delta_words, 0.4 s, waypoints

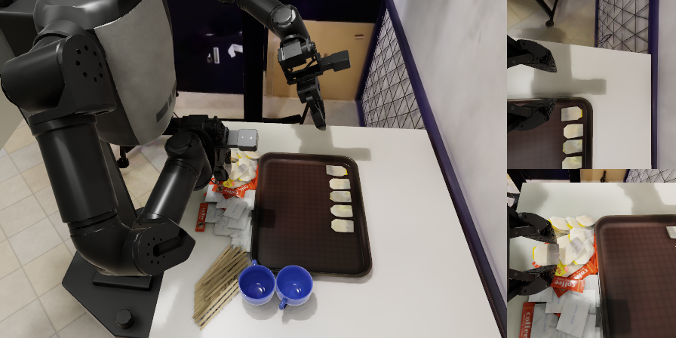R -76 821 745, 19 93 32, -11 35 -93, 38. L 214 763 886, 42 91 -3, -8 0 -100, 47. Camera 886, 0 74 67, 100 0 0

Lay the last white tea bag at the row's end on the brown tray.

R right 29 up 26 near 13 tipright 1 close 8 L right 0
